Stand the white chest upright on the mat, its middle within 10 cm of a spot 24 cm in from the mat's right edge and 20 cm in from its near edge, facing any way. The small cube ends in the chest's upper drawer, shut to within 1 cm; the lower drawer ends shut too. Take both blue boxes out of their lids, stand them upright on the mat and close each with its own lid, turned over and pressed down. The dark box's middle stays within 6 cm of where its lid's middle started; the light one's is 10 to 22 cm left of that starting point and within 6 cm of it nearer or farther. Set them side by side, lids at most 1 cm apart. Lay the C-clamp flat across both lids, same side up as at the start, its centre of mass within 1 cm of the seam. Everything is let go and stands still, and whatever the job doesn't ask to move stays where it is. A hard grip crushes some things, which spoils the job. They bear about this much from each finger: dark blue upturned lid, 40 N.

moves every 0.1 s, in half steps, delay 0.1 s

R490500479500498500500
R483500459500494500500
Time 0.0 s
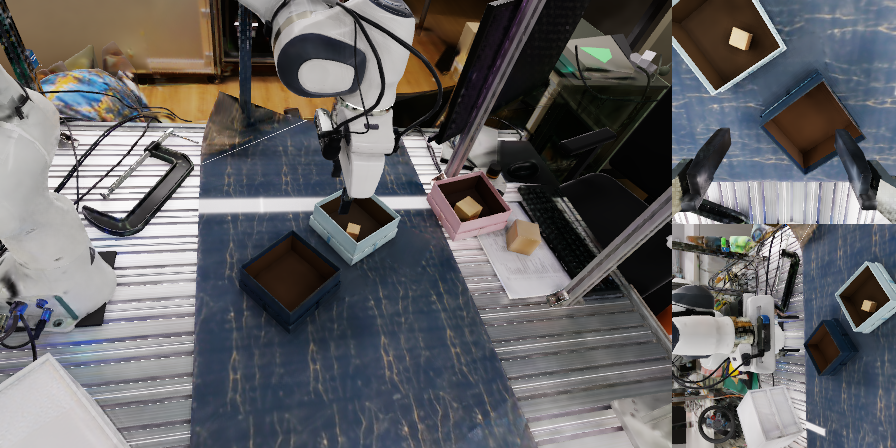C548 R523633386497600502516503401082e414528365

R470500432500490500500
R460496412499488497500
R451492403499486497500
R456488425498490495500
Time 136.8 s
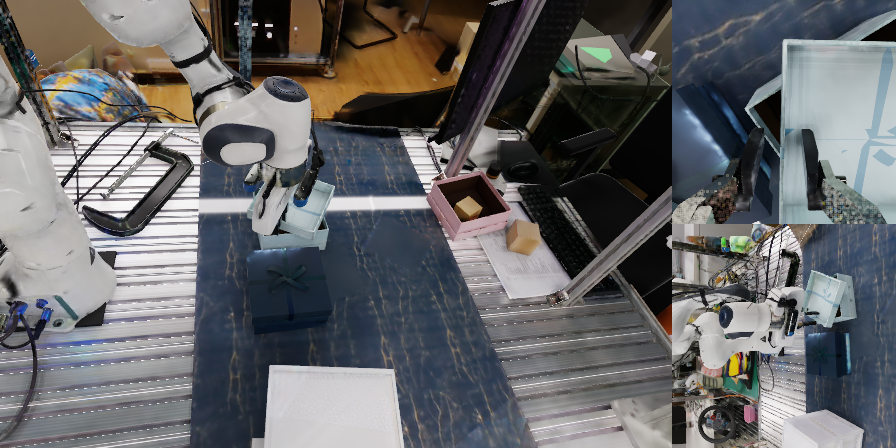C548 R496672396501600500528500596027e417529367

R494434512492496498540
R492418523485492494540
R490430542472486490539
R488448557463482485521
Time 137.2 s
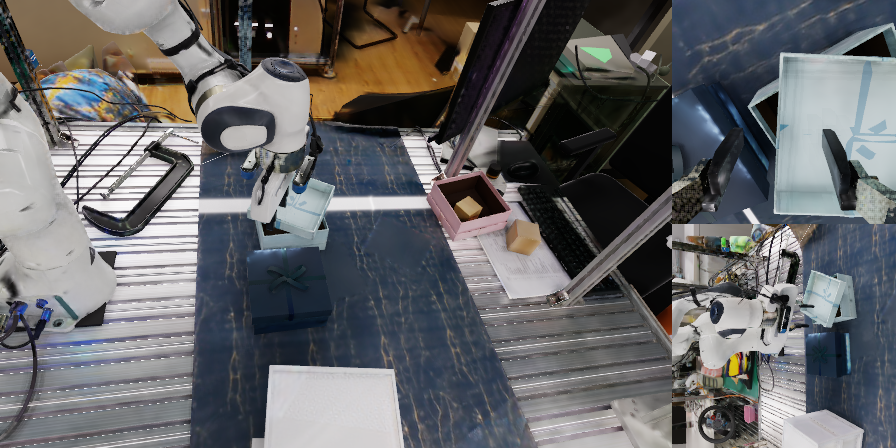C548 R494664399501600497524503597067e411528365

R489470569456480484508
R491484574454480485500
R493490578454478485500
R499492580454478485500
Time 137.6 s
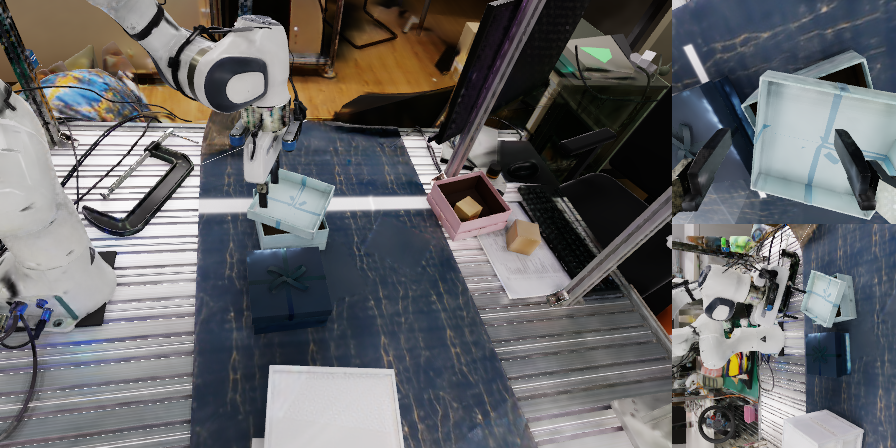C548 R489658408510597478514521597081e406528366

R503496585454478485500
R503500590454478485500
R506502593454476485500
R505504595454476485500
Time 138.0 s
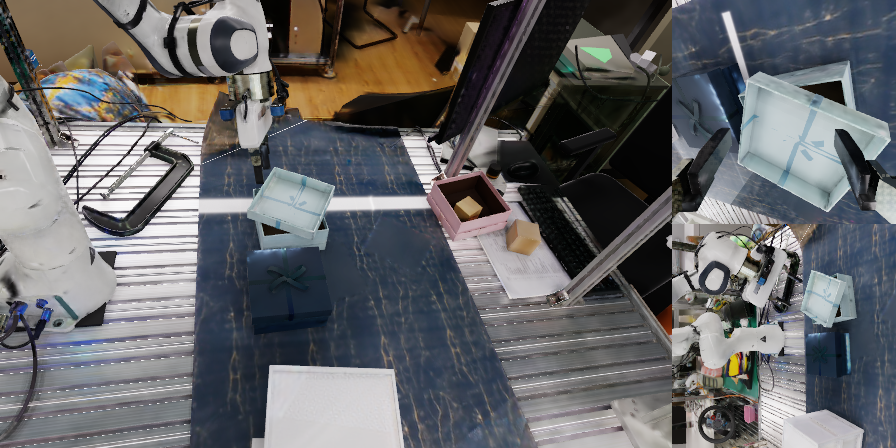C548 R485655418521588458503542591081e408528372

R506504598454476485500
R506504598455476483500
R507510594455476483500
R510514589456476481500
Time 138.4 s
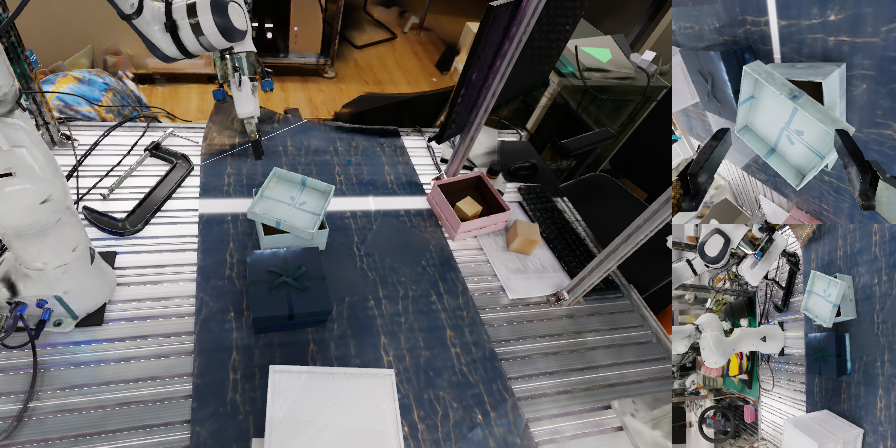C548 R482652429533575443495562578081e414531381

R513524574456476481500
R516532565456476481500
R521544551456476481500
R524552542456476480500
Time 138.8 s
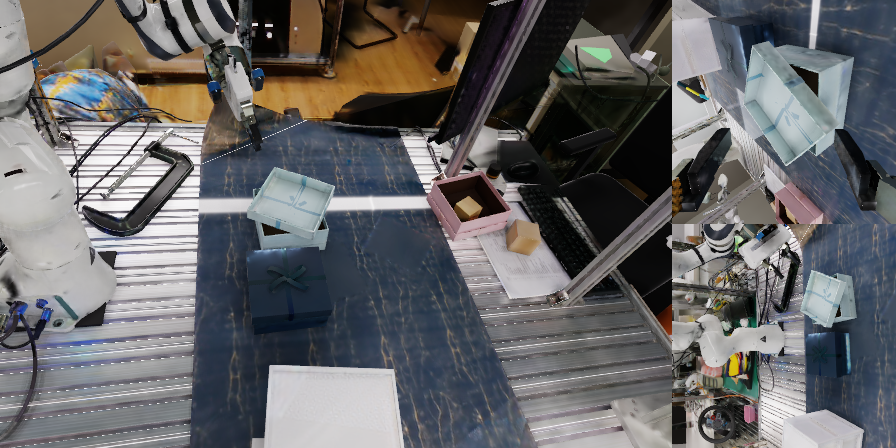C548 R481652436545558432490579561081e421536393

R525558531456474480500
R525558526461476480500
R522550523471480483500
R522544523476484485500
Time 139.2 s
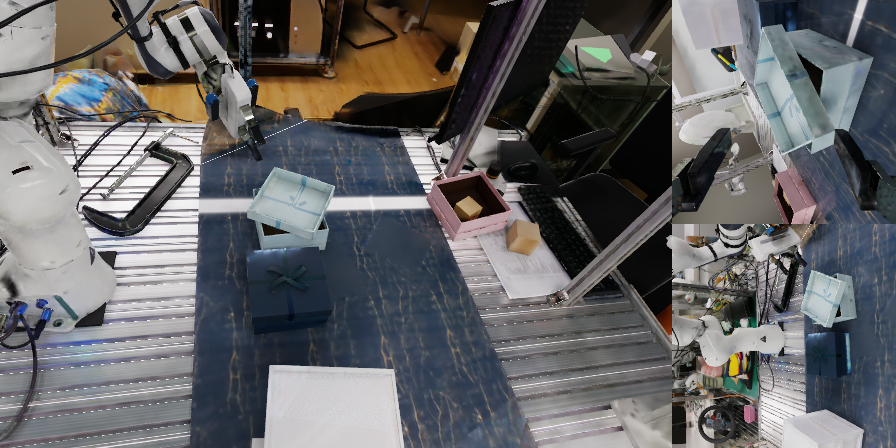C548 R482658437557539428489591541081e426543404

R523536521479484484500
R523532521481484485500
R520534522481484485500
R518532521486486488500
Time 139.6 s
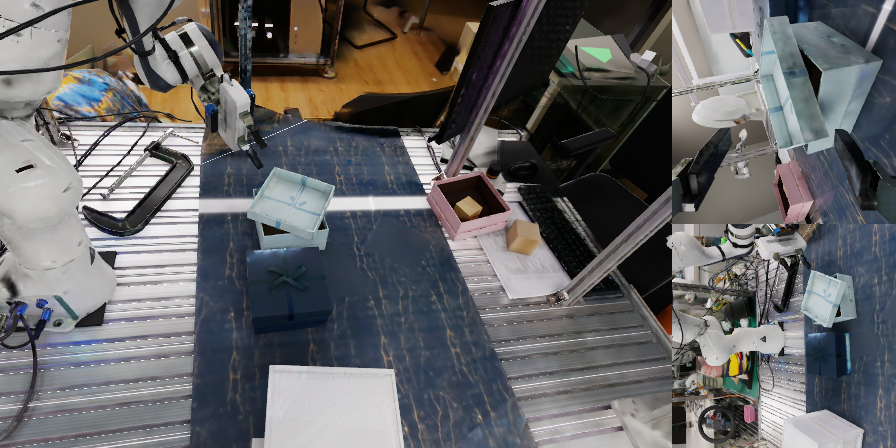C548 R483661437563529428490595529081e428548410

R518532521486486488500
R518532521484486487500
R518530521486488488500
R518528523489490490500
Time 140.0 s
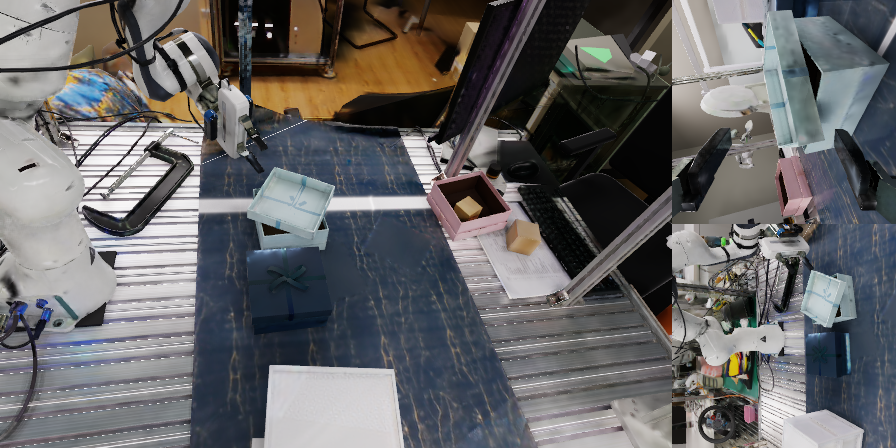C548 R483663437567522429491597522081e428551413

R517524524496492491500
R517520524497492492500
R518516523499492493500
R516516522499494493500
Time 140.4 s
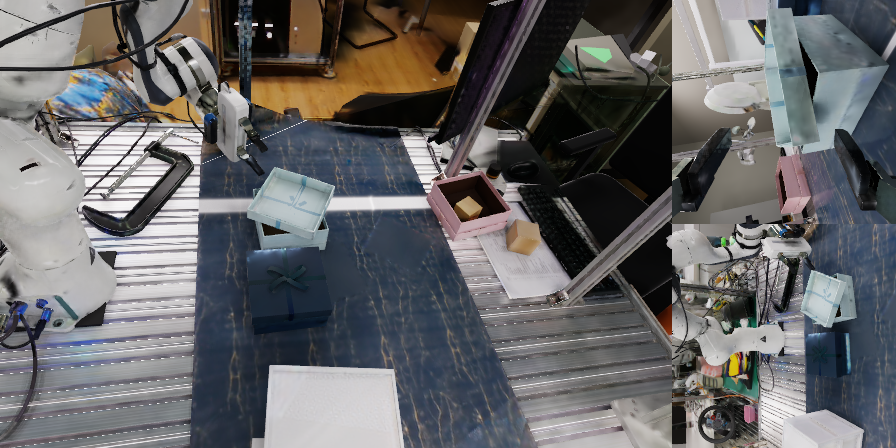C548 R483664437568519429492598519081e429553415

R511516517499496493500
R507516513
R503510506
R501504503
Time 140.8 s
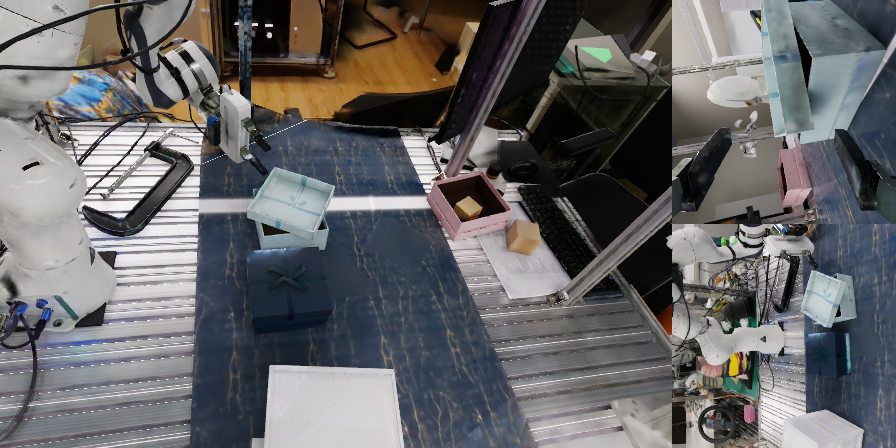C548 R485666439570517431494598518081e429555417

hold
R499494497
R499494497
R499494497
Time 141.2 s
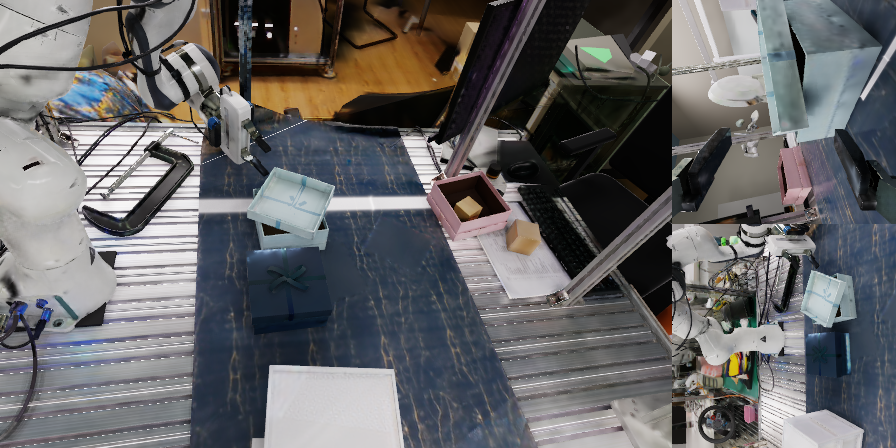C548 R485667440570516431495598518081e429557418

R499494497
R499494497
R499494497
R497494496
R498496495
R498498495
R497500494
R497502494
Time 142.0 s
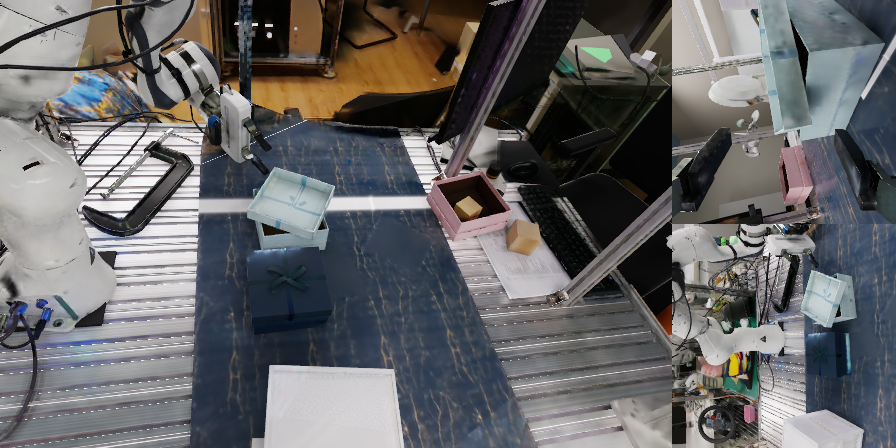C548 R485666440570516431496598519081e429556418

R497502494
R497502496
hold
hold
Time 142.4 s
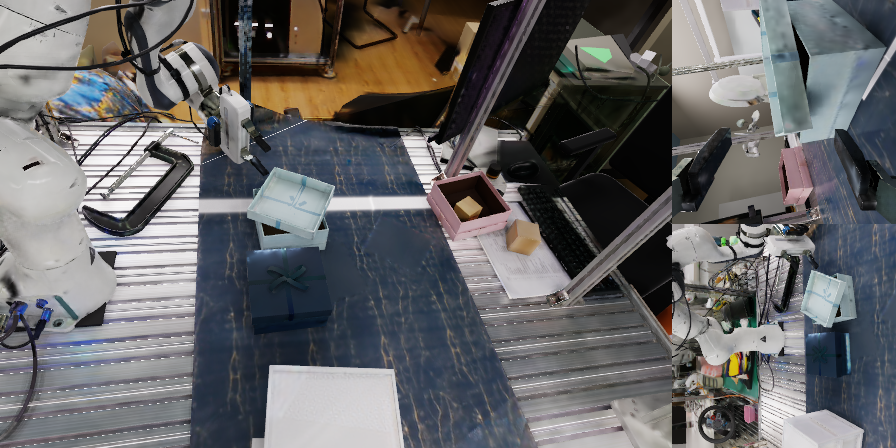C548 R485666439570516431495598518081e429556418

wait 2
R509504491
R519504481
R533506467
R544504458
R548504460
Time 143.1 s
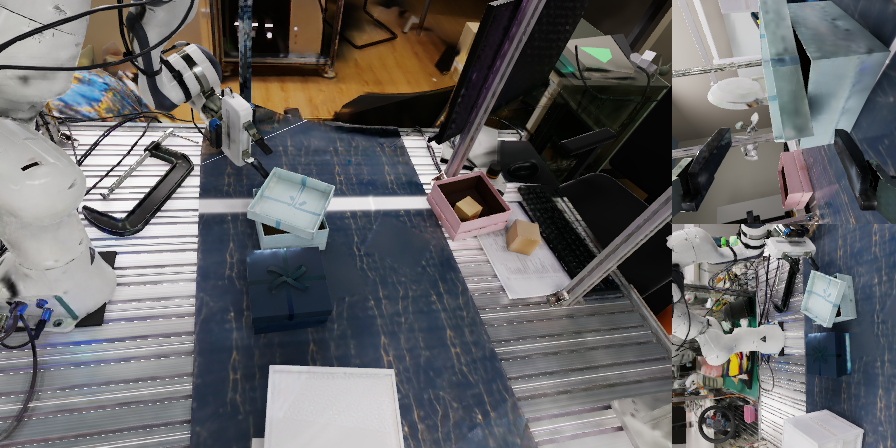C548 R487667437569517430495598518081e430555417

R543502466
R528500481
R515500492
R508496502
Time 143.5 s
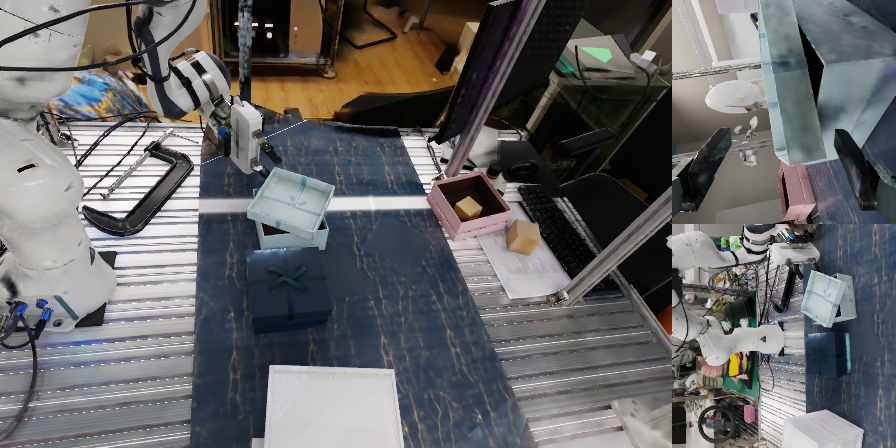C548 R492667431569517429495598518081e432554414

R506492505
R505484507
R505478507
R505478507
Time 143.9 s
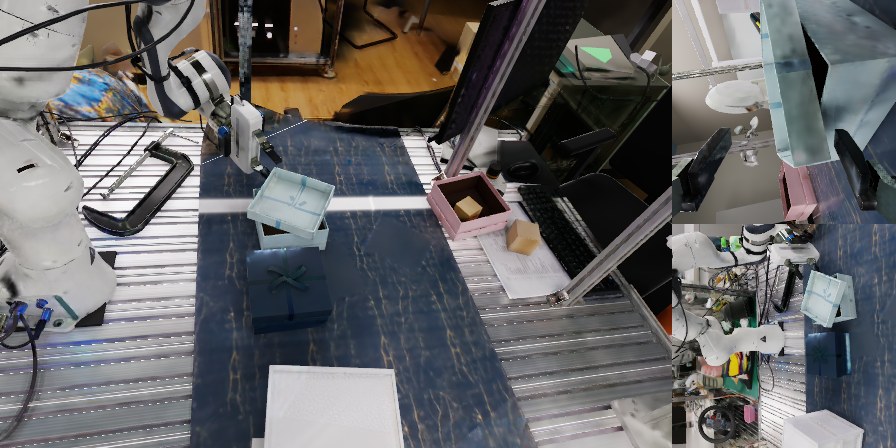C548 R492666431569517429495598519081e432553414

R503480508
R503486508497494501494
R501490507497496501494
R503494506496496503489
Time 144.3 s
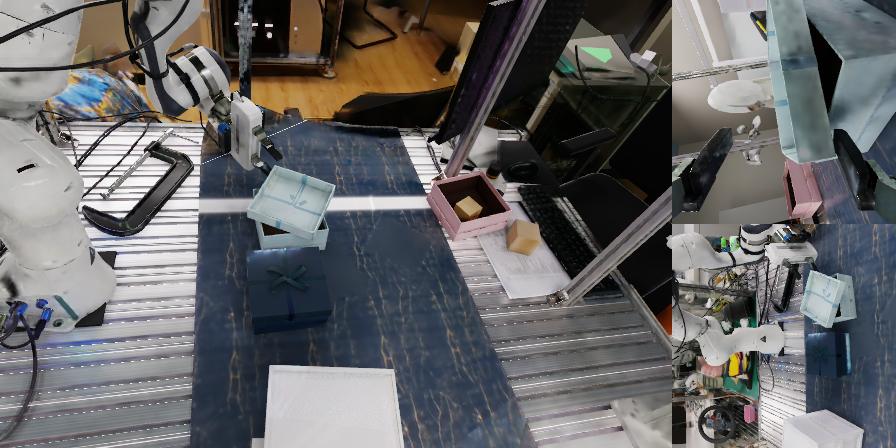C548 R492664431569517430496598520078e431552412

R503496506496496503489
R503496506496496503489
R503496506497496501489
R503496506497496501489
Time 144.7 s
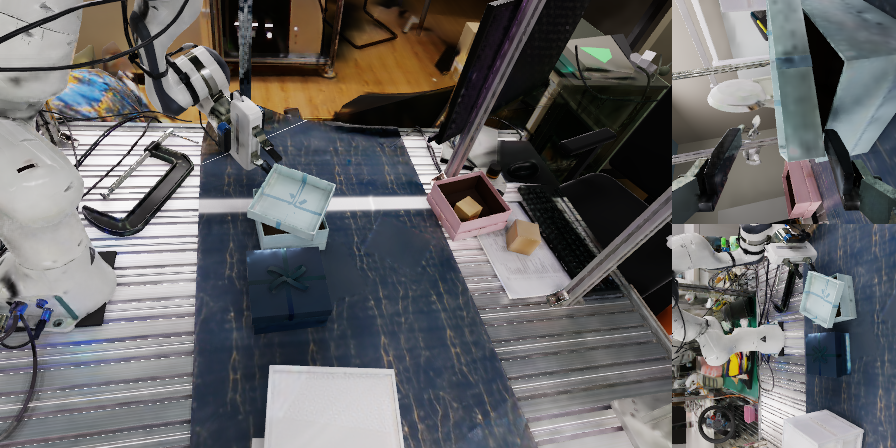C548 R492664431569517430495598519062e431552412

R503498506498496499489
R502498505500498500489
R501500503500498500489
R499500502500500500489
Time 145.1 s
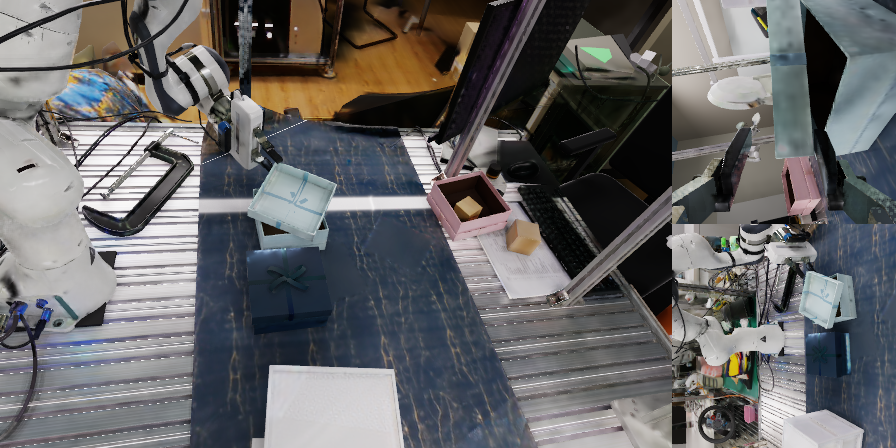C548 R493663432570517431495598519046e431552412

R500500500500500500489
R500500500500500500489
R500500500500500500489
R501500498500500500489
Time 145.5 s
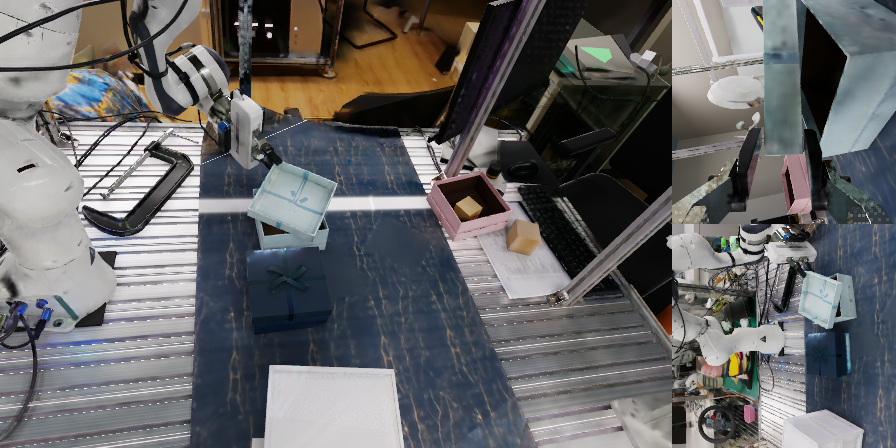C548 R493663432570517431494598518030e430552412

R501500498500500500489
R501500498500500500494
R501500498500500500494
R500484500498500499494
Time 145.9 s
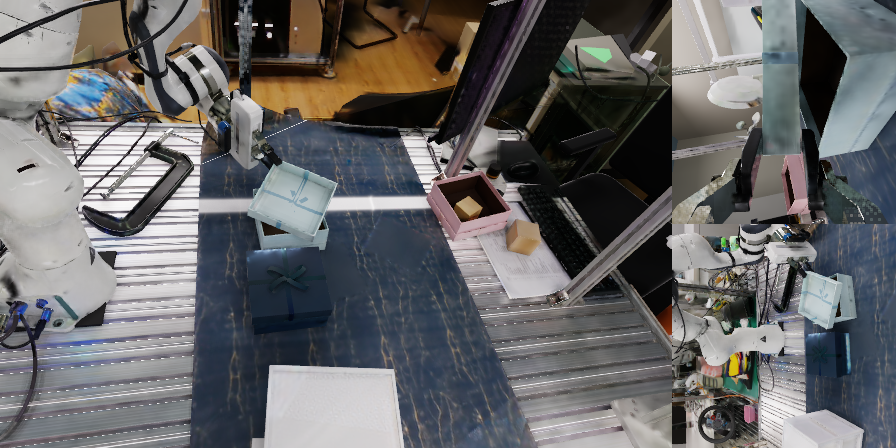C548 R493663432570517431494598518028e430551412

R500468500496500500505
R500430500491500500500
R498398499487500500500
R496372498485500499500
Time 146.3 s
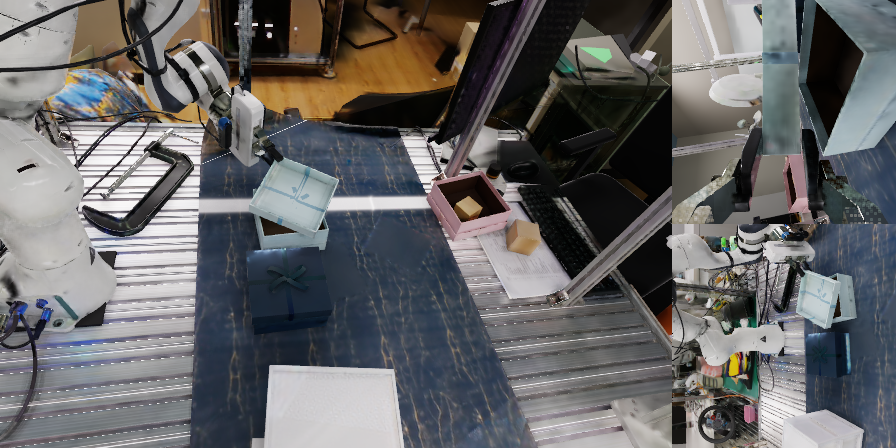C548 R493659432571516431494598516028e429549410

R493364496484500501500
R489386494487502500500
R487412491488502501500
R487450491491504500500
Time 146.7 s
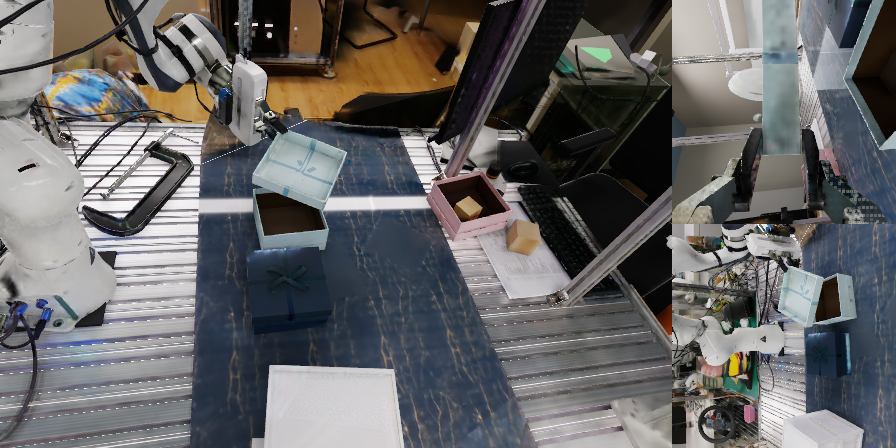C548 R494640433572511431493599509028e424543404

R487478491494504499500
R488494494528510467500
R489500494560514437500
R490500497586516412500
